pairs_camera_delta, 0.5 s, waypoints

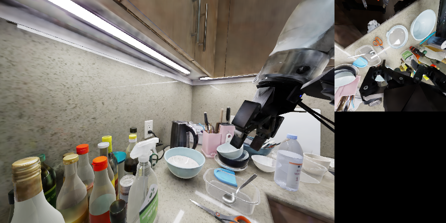R 192 91 261, -34 92 19, -86 -23 -45, 84. Camera 392, 2 -99 -10

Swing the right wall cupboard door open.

position x=+37 y=-314 z=+35 rotation rx=+36.9 ry=-7.5 rz=+14.9
